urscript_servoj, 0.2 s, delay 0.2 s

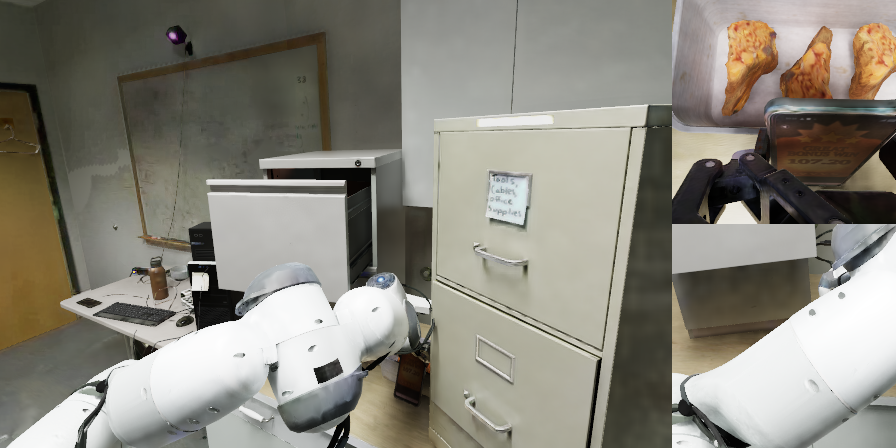R joints -67 60 59 -100 -80 149 -145, 738 -181 123, 50 -3 -86, -8 -100 -1, 82. Camera -181 -552 755, 81 54 -23, 54 -84 -4
servoj([-1.1715, 1.0557, 1.0321, -1.7431, -1.3979, 2.5956, -2.5379])
rq_move(17)

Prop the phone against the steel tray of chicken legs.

servoj([-1.1439, 1.0757, 1.0185, -1.7021, -1.4047, 2.5902, -2.5419])
rq_move(134)
